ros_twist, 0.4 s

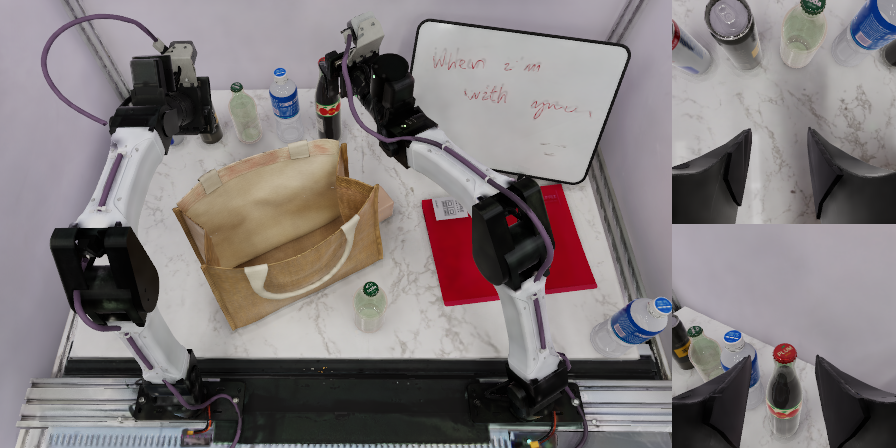R 576 34 293, 86 51 4, 51 -86 1, 52. L 495 303 223, 78 -6 -63, -4 -100 4, 45. Camera -157 -1 970, 48 4 -87, 1 -100 -4

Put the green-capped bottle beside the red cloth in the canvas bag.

right_twist: {linear: {x: -0.261, y: -0.078, z: 0.051}, angular: {x: -0.26, y: 0.32, z: 0.43}}
right_gripper: {position: 0.052}
left_twist: {linear: {x: -0.208, y: 0.001, z: 0.116}, angular: {x: -0.10, y: 0.21, z: -0.46}}
left_gripper: {position: 0.044}
